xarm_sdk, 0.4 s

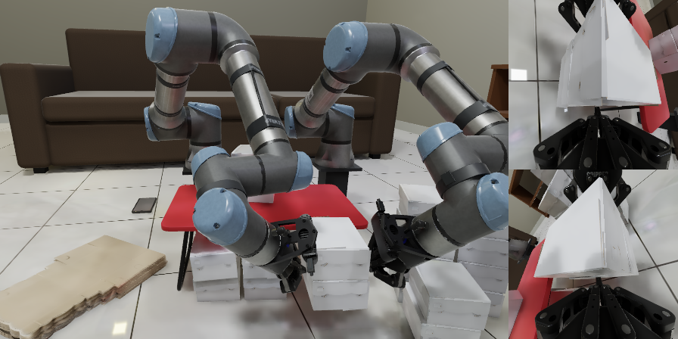R 605 -39 165, -48 57 -66, 79 -5 -62, 0. L 618 99 170, -59 -34 -74, -79 5 61, 1. Camera 1203 -216 569, -95 12 -28, 12 99 1
right.set_servo_cartesian([605.4, -39.1, 165.2, -137.1, -25.0, 64.6])
right.set_gripper_position(2)
left.set_servo_cartesian([617.8, 98.7, 170.0, 140.4, -17.1, -79.8])
left.set_gripper_position(6)

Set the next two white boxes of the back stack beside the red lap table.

right.set_servo_cartesian([606.7, -38.2, 131.5, -137.2, -25.3, 64.8])
right.set_gripper_position(0)
left.set_servo_cartesian([616.3, 94.6, 135.3, 140.0, -17.2, -79.3])
left.set_gripper_position(4)
